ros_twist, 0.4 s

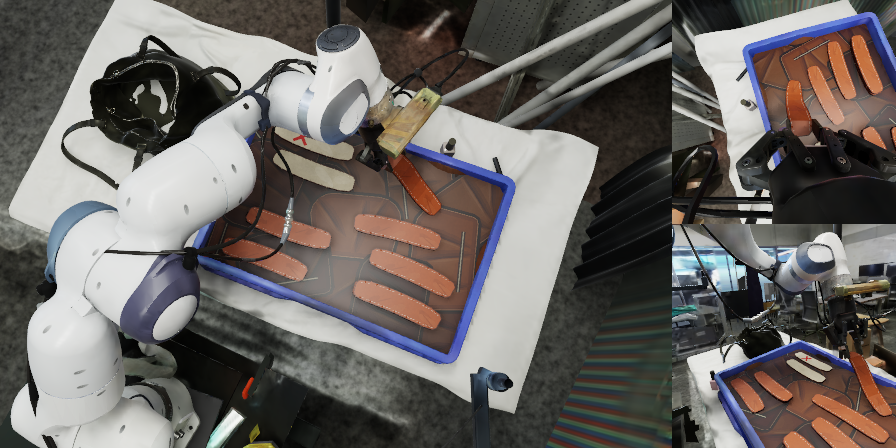R 632 -309 175, -13 -40 -91, -94 33 -1, 41. Camera 229 -324 1272, 21 7 -97, 33 -95 0

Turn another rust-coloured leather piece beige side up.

twist: {linear: {x: 0.011, y: 0.098, z: 0.142}, angular: {x: 0.36, y: -0.12, z: 0.17}}
gripper: {position: 0.025}
